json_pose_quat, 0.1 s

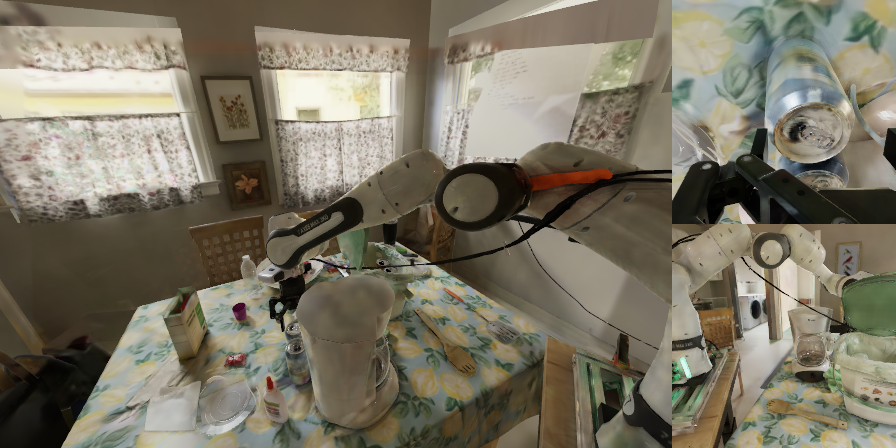R 696 173 123, -21 15 -96, -66 -75 3, 84. Camera 221 478 662, 64 -68 -36, -74 -67 -7
{"arm": {"position": [0.696, 0.173, 0.123], "rotation": [0.032, -0.926, 0.355, 0.128], "gripper": 0.084}}

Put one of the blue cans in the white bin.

{"arm": {"position": [0.707, 0.177, 0.096], "rotation": [0.040, -0.928, 0.351, 0.116], "gripper": 0.082}}
